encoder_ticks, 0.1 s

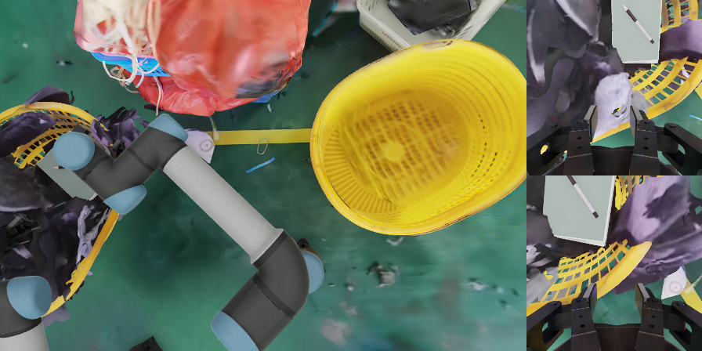R joints -166 -80 80 -94 -88 -11, 531 -29 357, 6 5 -100, 41 -91 -2, 42. L joints -203 -95 83 -85 -99 -39, 474 202 455, 5 -20 -98, 25 -95 20, 35. Camera 194 -284 1460, 9 -6 -99, -54 -84 0
156,1133,2956,981,1048,1927,42,-265,968,2987,1083,919,1608,35

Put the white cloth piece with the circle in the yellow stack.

123,1070,2967,1044,1041,1997,42,-265,968,2987,1083,919,1608,35
